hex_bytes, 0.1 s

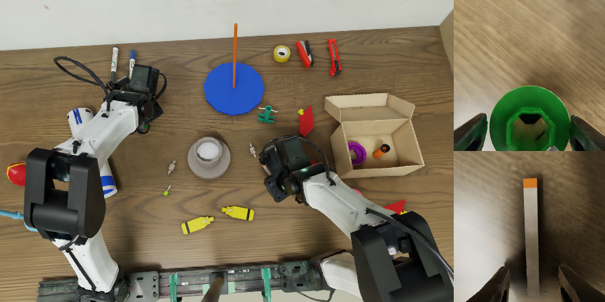R 138 820 204, -15 96 22, 83 0 56, 33. L -255 764 389, -31 87 39, 79 0 62, 55. Camera 835, 0 94 34, 100 0 0

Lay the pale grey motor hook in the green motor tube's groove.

800800800800800800AB78037FD80280080080071C
